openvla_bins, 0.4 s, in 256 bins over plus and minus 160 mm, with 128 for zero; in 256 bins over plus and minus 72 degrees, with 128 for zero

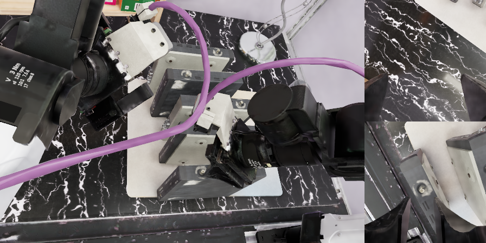R 53 77 521, -74 15 66, 30 -80 52, 28. L -135 -65 479, 18 -20 96, 53 84 8, 86. Camera 697, 29 -44 -85

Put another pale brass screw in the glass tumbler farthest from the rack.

124 134 139 126 133 125 63 128 128 128 128 128 128 255
